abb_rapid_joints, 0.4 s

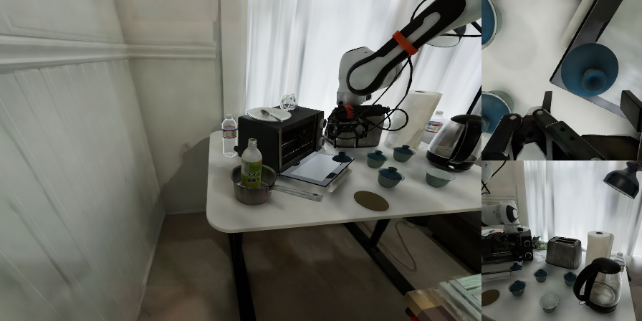R joints 13 25 4 -113 -12 132 51, 560 148 104, -9 -14 -99, 43 89 -16, 69. Camera -75 690 433, 86 -16 -48, -17 -98 1
MoveAbsJ [12.7,25.0,3.9,-113.4,-11.5,132.0,51.1], vmax, fine, tool0;
g_MoveTo 69.1;

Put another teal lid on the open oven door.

MoveAbsJ [5.6,16.3,-2.1,-124.7,-12.8,142.3,47.3], vmax, fine, tool0;
g_MoveTo 84.0;
